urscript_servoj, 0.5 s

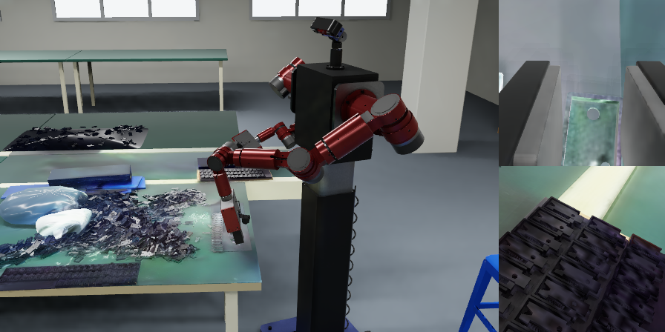R joints 51 -91 77 115 -49 -15 -154, 280 -428 94, 91 2 -41, 14 -95 28, 78. L joints -142 -105 146 -39 -41 97 153, 454 224 41, -24 8 -97, 31 95 1, 18. Camera 953 1674 855, -33 -88 -34, -94 35 0
servoj([0.8897, -1.5845, 1.3406, 2.0118, -0.8584, -0.2593, -2.6939]) # right
rq_move(1) # right
servoj([-2.4758, -1.8347, 2.5435, -0.6753, -0.7125, 1.6975, 2.6638]) # left
rq_move(197) # left

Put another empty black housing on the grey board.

servoj([-2.4367, -1.8421, 2.5385, -0.6524, -0.6828, 1.6554, 2.6766]) # left
rq_move(200) # left
